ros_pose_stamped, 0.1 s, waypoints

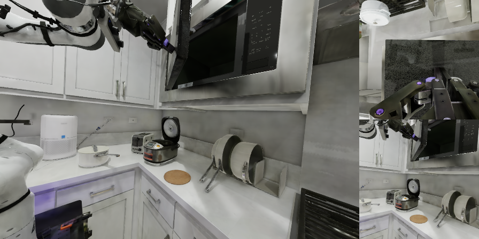R 382 -292 652, 78 -42 -46, 48 88 2, 0. Camera 138 -618 424, 69 72 -3, 72 -69 7
pose: {position: {x: 0.3818, y: -0.2924, z: 0.6524}, orientation: {x: 0.216, y: 0.826, z: -0.123, w: 0.507}}
gripper: {position: 0.0000}

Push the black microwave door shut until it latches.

pose: {position: {x: 0.4273, y: -0.3174, z: 0.6574}, orientation: {x: 0.187, y: 0.831, z: -0.113, w: 0.512}}
